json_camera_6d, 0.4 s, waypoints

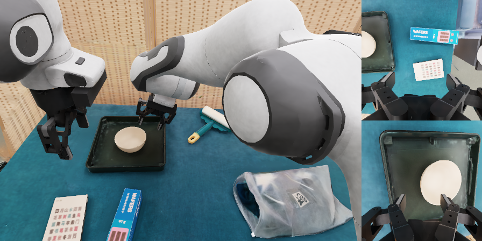R -111 12 826, -37 70 61, -93 -29 -24, 59. L -225 41 484, -4 75 67, -5 66 -75, 85. Camera 670, 3 -76 -65
{"right": {"position": [-0.111, 0.012, 0.826], "rotation": [-0.008, 0.651, -0.759, -0.928, -0.288, -0.237], "gripper": 0.059}, "left": {"position": [-0.225, 0.041, 0.484], "rotation": [0.998, 0.061, -0.012, -0.049, 0.664, -0.746], "gripper": 0.085}}

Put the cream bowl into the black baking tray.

{"right": {"position": [-0.089, -0.027, 0.788], "rotation": [-0.007, 0.651, -0.759, -0.928, -0.288, -0.238], "gripper": 0.085}, "left": {"position": [-0.225, 0.041, 0.484], "rotation": [0.998, 0.061, -0.012, -0.049, 0.664, -0.746], "gripper": 0.085}}
